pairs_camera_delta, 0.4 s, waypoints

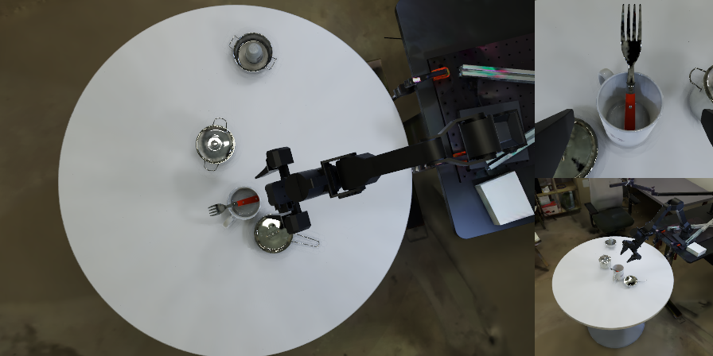R -4 41 1292, -73 21 65, -26 -96 3, 86. Camera 1468, 0 -4 -100

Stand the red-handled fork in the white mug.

position x=+2 y=-1 z=-3 rotation rx=+0.2 ry=+0.9 rz=+0.0 grip=-1
